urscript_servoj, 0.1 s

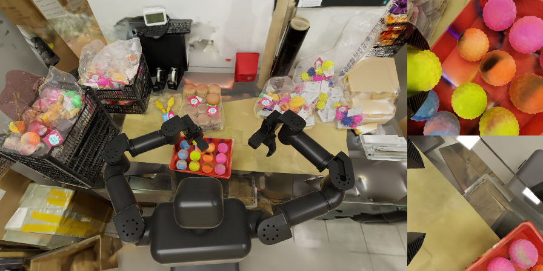R joints -124 -73 117 -110 -14 -6 96, 373 -327 168, -17 1 -99, 75 65 -12, 82. L joints -92 29 -89 -100 -10 12 -81, 488 9 110, 19 -9 -98, -49 86 -17, 46. Camera -96 -15 1198, 49 -2 -87, -6 -100 -1
servoj([-2.1563, -1.2749, 2.0410, -1.9142, -0.2501, -0.1086, 1.6813]) # right
rq_move(35) # right
servoj([-1.6030, 0.4991, -1.5584, -1.7416, -0.1782, 0.2044, -1.4208]) # left
rq_move(130) # left

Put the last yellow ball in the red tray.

servoj([-2.1572, -1.2834, 2.0423, -1.9031, -0.2447, -0.1239, 1.6871]) # right
servoj([-1.6018, 0.4814, -1.5600, -1.7291, -0.1797, 0.2053, -1.4196]) # left
rq_move(249) # left
